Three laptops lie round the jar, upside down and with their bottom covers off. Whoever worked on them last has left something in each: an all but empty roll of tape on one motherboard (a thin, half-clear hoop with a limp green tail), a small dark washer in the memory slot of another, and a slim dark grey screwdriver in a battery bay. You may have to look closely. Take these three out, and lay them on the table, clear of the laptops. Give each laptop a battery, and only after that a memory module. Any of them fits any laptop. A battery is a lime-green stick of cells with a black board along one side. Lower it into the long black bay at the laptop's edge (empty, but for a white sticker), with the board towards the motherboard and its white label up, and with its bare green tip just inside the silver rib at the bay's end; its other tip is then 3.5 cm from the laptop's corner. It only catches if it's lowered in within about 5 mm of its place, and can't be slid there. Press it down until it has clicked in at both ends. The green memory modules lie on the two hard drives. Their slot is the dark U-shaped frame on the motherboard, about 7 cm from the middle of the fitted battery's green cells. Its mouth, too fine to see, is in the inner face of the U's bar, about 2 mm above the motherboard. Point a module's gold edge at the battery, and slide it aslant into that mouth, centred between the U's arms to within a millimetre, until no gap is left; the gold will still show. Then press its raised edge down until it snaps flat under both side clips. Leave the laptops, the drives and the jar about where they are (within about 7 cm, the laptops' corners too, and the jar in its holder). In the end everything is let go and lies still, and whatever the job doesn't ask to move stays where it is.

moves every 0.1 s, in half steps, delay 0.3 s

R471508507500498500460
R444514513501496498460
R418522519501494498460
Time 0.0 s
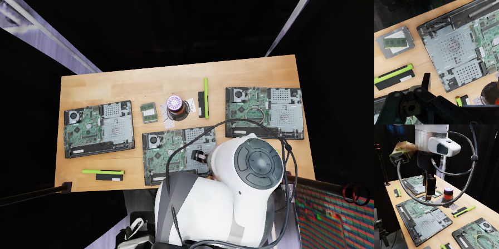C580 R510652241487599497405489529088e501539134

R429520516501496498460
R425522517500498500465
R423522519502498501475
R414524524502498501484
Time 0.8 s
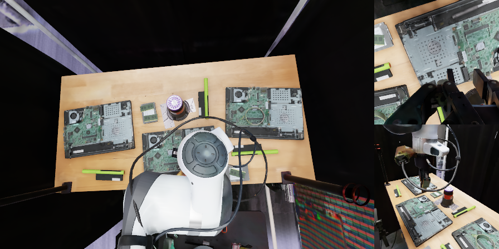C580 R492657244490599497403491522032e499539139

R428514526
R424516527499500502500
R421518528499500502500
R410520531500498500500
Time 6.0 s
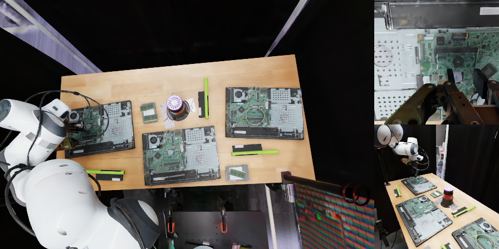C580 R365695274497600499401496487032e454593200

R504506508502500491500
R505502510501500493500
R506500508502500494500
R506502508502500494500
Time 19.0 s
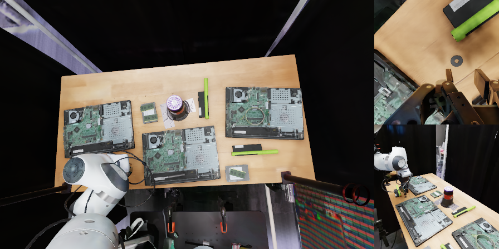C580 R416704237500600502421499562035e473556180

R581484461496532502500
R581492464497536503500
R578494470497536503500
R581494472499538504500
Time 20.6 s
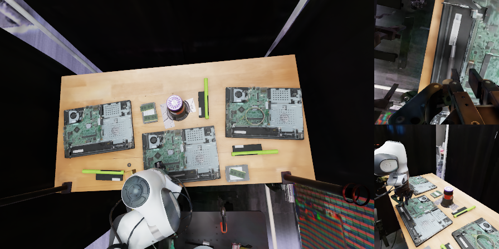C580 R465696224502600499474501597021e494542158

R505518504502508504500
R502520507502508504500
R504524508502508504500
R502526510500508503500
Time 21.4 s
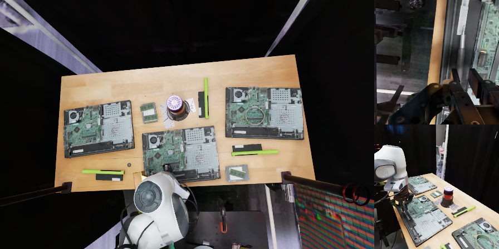C580 R470699221501600500481500598021e494542159

R498506514
R495504515
R495504515
R497504513
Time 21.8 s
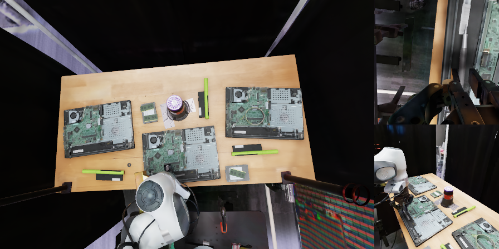C580 R470701221501600500482501598021e494542161

R497504510
R499504507
R499502504
hold
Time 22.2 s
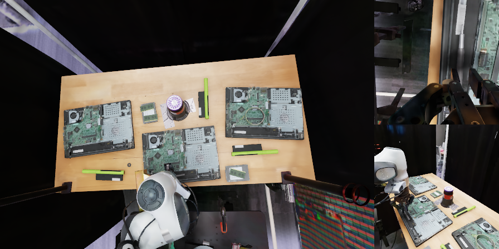C580 R470701222500600500485500599021e494542162

hold
hold
hold
hold
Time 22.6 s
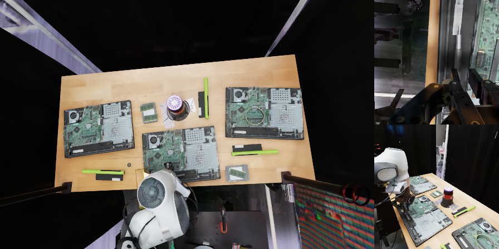C580 R470702223500600500485500599021e493543163

hold
R503508497
R505518497500502500500
R507528498
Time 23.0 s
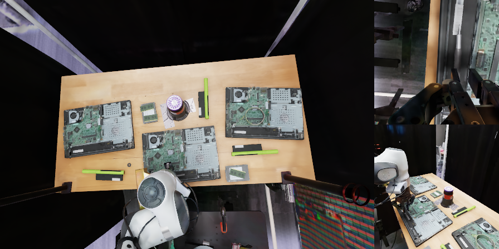C580 R470702223500600500484500599021e493543163

R508534496500504500500
R507536495
R505532497
R504524498
R503520500
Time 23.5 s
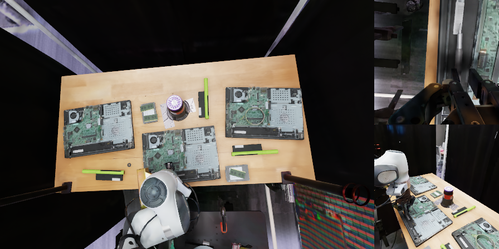C580 R470704223500600500485500599021e492544166

R502518501500504500500
R502518501
R500518503
R500516503
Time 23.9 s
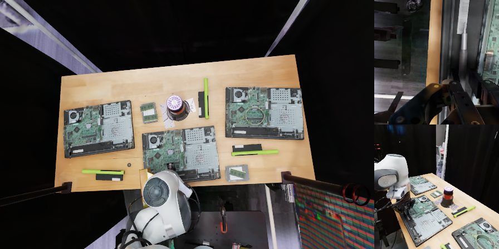C580 R471708222500600500486500599021e491545169

R500514503
R500512503
R500510503
R500506503
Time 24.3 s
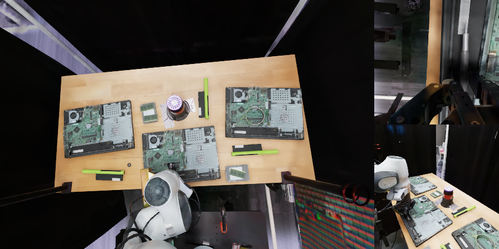C580 R471710222500600500487500599021e490547172

R500504503
R500504503
hold
hold
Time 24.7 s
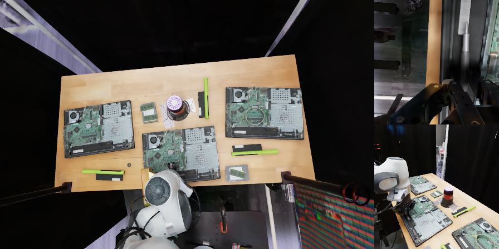C580 R471711222500600500487500599021e490547173

hold
hold
hold
hold
hold
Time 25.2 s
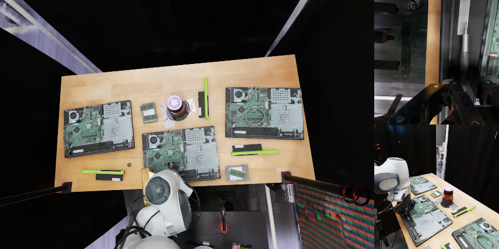C580 R471711223500600500487500599021e490547174

R501498498500500500479
R501498498500500500479
R501498498500500500482
R501498498500500500490
R501498498500500500490
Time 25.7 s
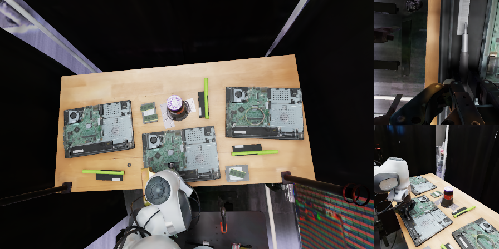C580 R471711223500600500487500599018e490548174

R501498498500500500490
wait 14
R500452497
R501406498
R523384501500502500490
R543374502
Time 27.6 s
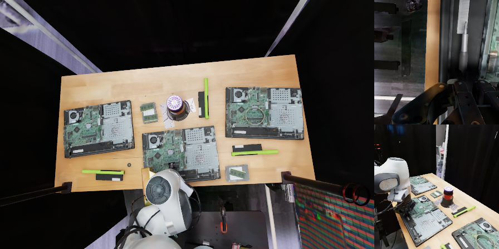C580 R471711223500600500487500599010e490548174

R574404500503504500490
R595438499501504498490
R603468499500504500490
R607488501498504499490
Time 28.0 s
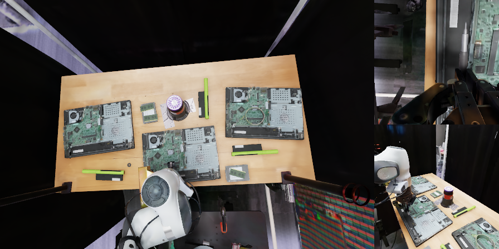C580 R473698224500600500489500599010e495542160

R605496506
R606500508497502497490
R583500507
R583498507498500499490
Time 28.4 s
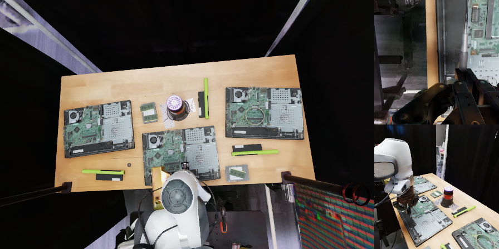C580 R485692224499600501493499600010e501540150

R586498510500502497490
R597498512
R583498513
R586498516500500497490
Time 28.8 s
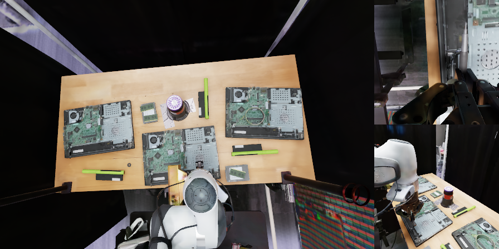C580 R500692225499600501497499600010e504540149

R591500520500502497490
R602500522497502497490
R589504518
R592506518495502496490
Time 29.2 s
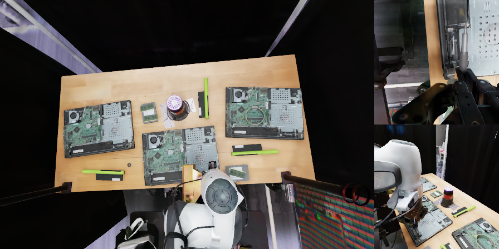C580 R511692225499600501499499600010e506540149

R595508518
R605510518495502496490
R589510515
R594510517496502499490
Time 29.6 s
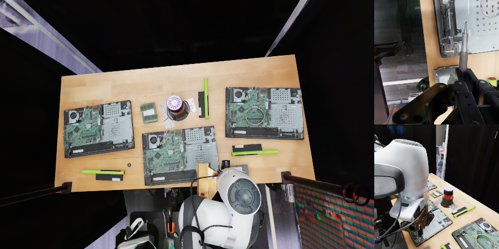C580 R522691227499600502502498600010e507540150

R596510516496504499490
R605510518494504500490
R589510515494504500490
R592512518494504500490
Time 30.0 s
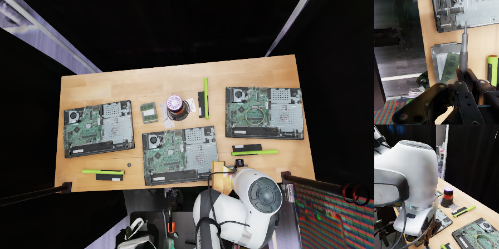C580 R534691228500600503505497600010e509541153

R595512518496504499490
R605512518496504499490
R591512514494502498490
R595516515493502499490
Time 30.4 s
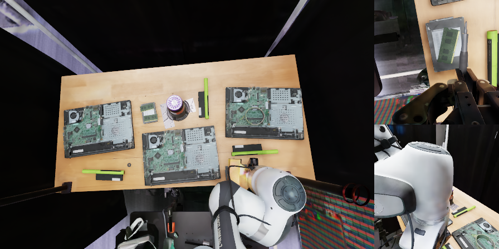C580 R546691229500600503508497600010e511541157

R596518516494504500490
R605520518494504500490
R594546517
R578570514
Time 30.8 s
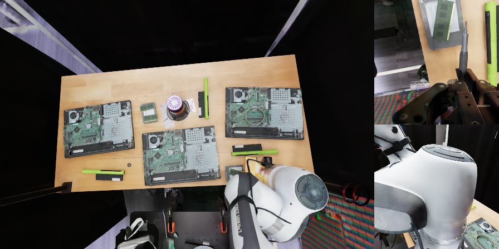C580 R557691230500600503511497599010e512543161

R552570513
R535572514
R525568516
R521564515
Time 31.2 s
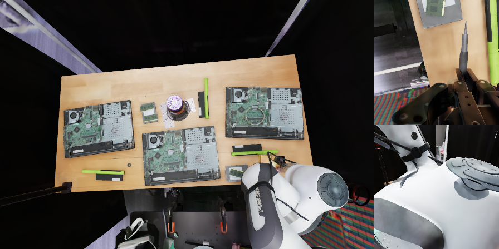C580 R568695231499600502514498599010e515546169

R521560513
R522546511
R522542511
R521538513
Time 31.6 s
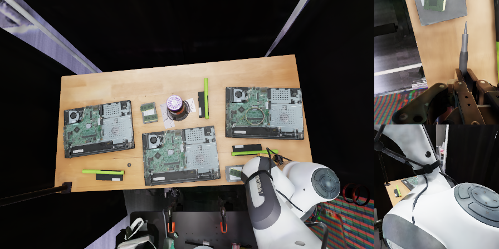C580 R569703231499600500514500599011e517550177

R521534513
R519534511
R519534511
R519532511
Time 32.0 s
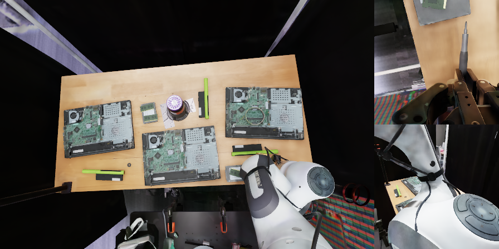C580 R570707231499600500513500599011e518552181

R518532510
R518530510
R518528510
R518526510
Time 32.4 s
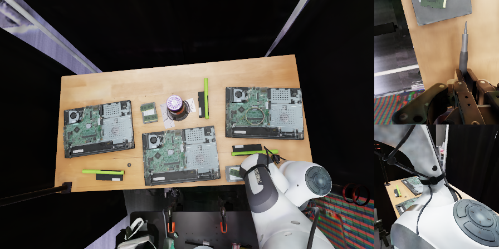C580 R570709231499600500513500599011e519554183

R518522510
R518520510
R518518510
R518516510
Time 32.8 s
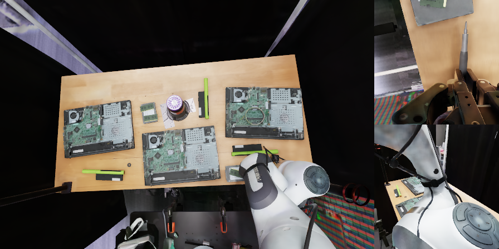C580 R570711231499600500513500599011e519555184

R515516507
R512512505
R506508502
R505502504
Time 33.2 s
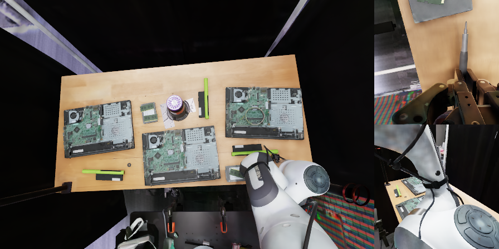C580 R571712232500600500513500599011e520556185

R506496505
R506494505
R506494505
R506494505501500498518
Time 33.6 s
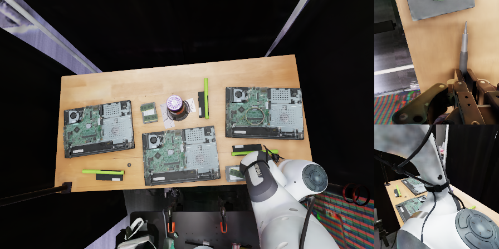C580 R571714232500600500513500599011e520557187

R506494505501500498518
R506494505501500498518
R506494505501500498509
R506494505
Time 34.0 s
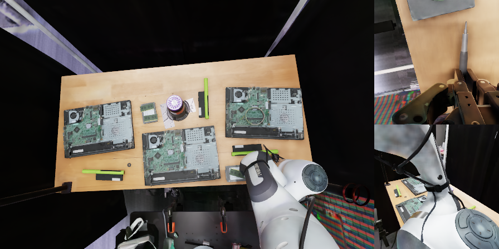C580 R571714232500600500513500599015e520557187

R506494505
R506494505
R506494505
R506494505
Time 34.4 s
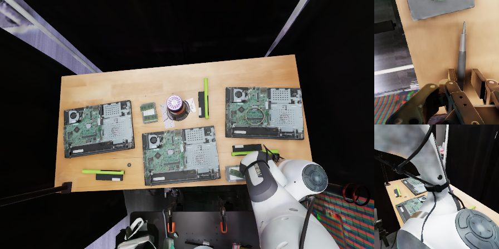C580 R571714232500600500513500599028e520557187

R506494505
R506494505
R506494505
R506494505
R506494505
R506494505
R506494505
R506494505
R506494505
R506494505
R506494505
R479458506
R453420510
R429388516
R408368516
R406378525499498504512
R413398534498496506512
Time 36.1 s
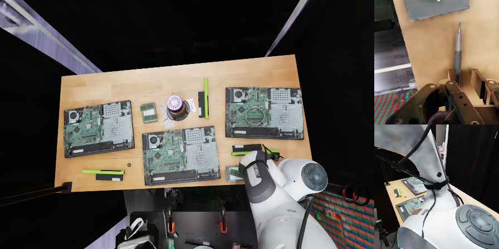C580 R571711234501600500511500599028e519555185

R441430547498492506510
R466458558495492503500
R484478565493490502500
R492490574492488501500
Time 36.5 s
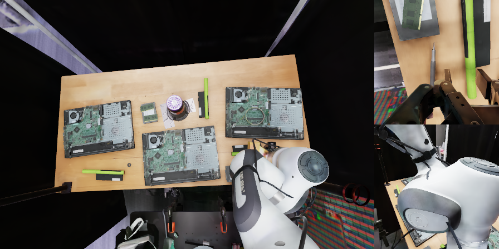C580 R563696242502600502508497600039e513548175

R495498580492486501500
R498502585492484501500
R498506558492490501500
R498506558492490501500
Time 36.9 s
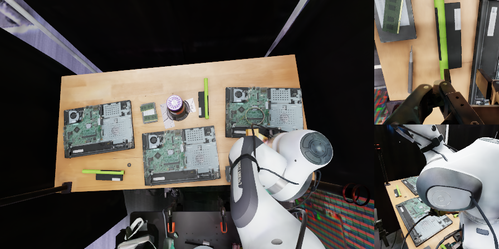C580 R560688255500600504501496600040e511549176

R497506556493490502500
R496502557495490503500
R497502553495492503500
R496502539495494503500
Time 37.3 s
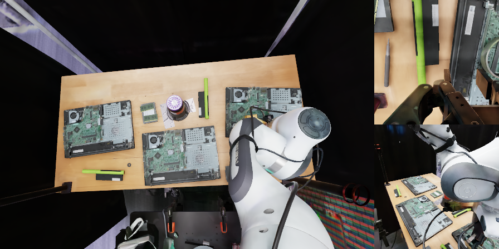C580 R561688267502600503494497600040e511553184

R494512526495496503500
R491520516493498505500
R489524509493498505500
R489524507495500503500
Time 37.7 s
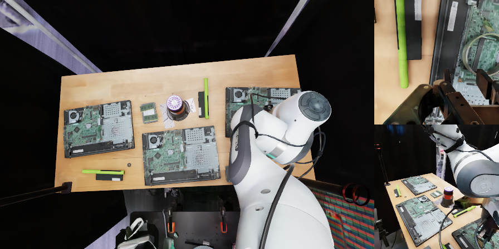C580 R562687275502600503489497599040e512556189

R488522505495500503500
R486520504495500503500
R488520505
R489516501
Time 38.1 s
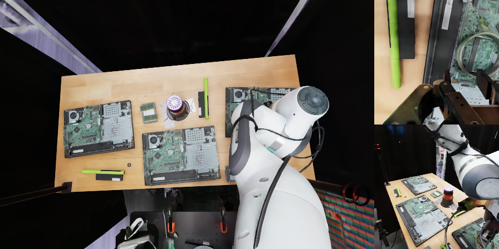C580 R563690278501600502487498599040e512559192

R488512498
R488506495
R487504494
R487502491
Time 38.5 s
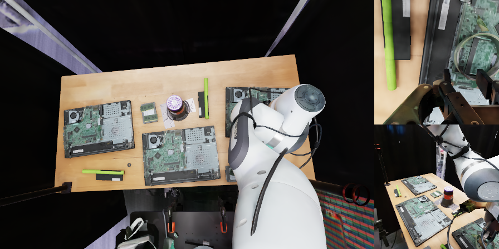C580 R563692280501600502487498599040e513561194

R485502490
R487502491
R491500492
R494498495
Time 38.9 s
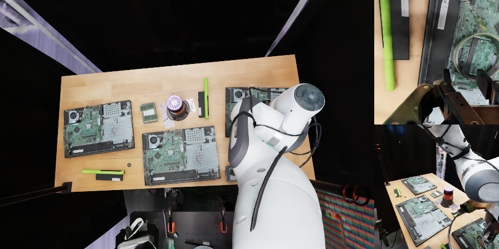C580 R563693280501600502487499599040e513562195

R495498496
R497496497
R498496499
R498496499
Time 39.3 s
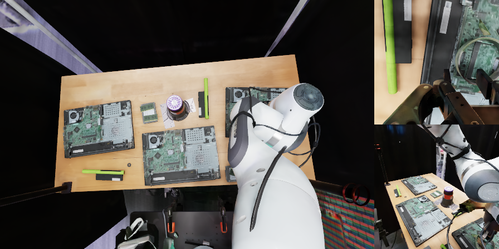C580 R562693279500600500487500599040e513562195

R498496499
R498496499
R498496499
R498496499
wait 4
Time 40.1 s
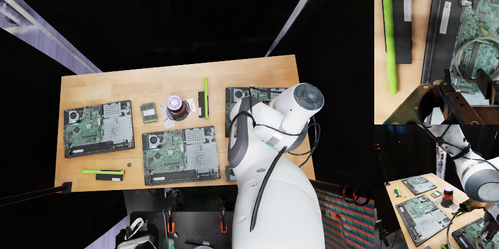C580 R562693279500600500487500599040e513562195

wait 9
R500516500
R499532502
R499544504
R499552510
R501546514
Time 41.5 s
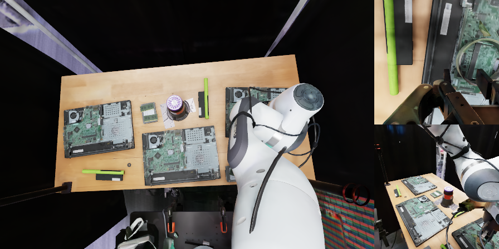C580 R561693279499600500488500599040e512561194

R501546517
R503542518
R503538518
R504536520
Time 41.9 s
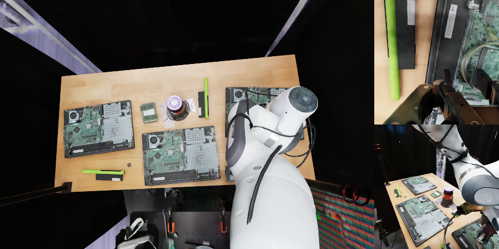C580 R560698277500600499487501599040e512563196

R504536520
R504532520
R504532520
R506532521
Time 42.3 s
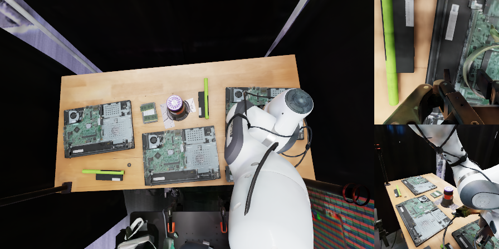C580 R560700277500600498488502599040e512564197

R506528521
R506526521
R506522521
R507520522
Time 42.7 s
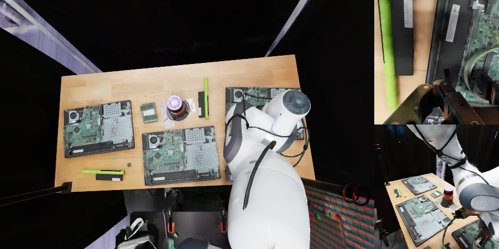C580 R560703277500600498488502599040e512565198

R507520522
R507518522
R509518518
R508514512
